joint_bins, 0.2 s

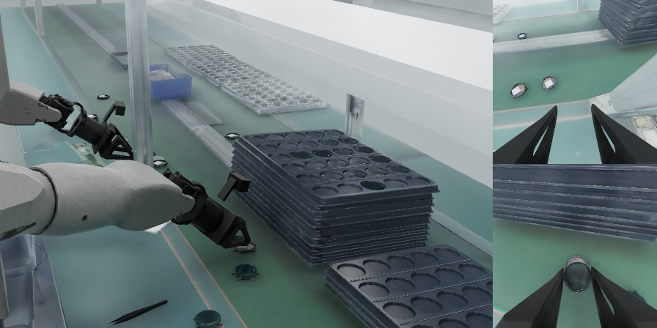R joints -3 -40 41 95 -51 -20 -21, 532 -181 36, 71 22 -67, 24 -97 -6, 43. L joints -31 28 -6 -111 24 23 -11, 415 290 76, 80 -5 -60, -11 -99 -6, 55. Camera 106 -1238 635, 36 86 -36, 92 -39 0

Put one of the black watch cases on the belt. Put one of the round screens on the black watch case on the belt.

128 128 128 128 128 128 128 106 148 116 133 150 128 128 124 158
